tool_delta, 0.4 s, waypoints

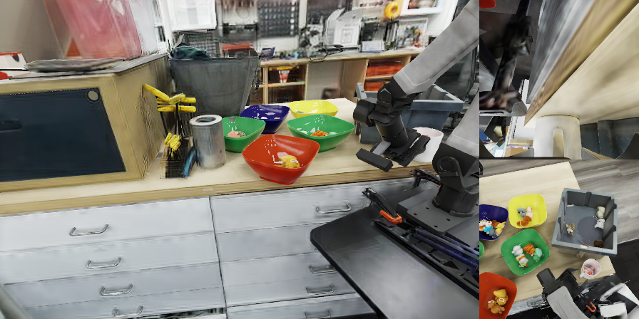R 500 328 635, 58 77 27, -44 1 90, 57. Camera 386, -3 48 88, 100 6 0

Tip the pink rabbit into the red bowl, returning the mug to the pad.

R500501506501500501501
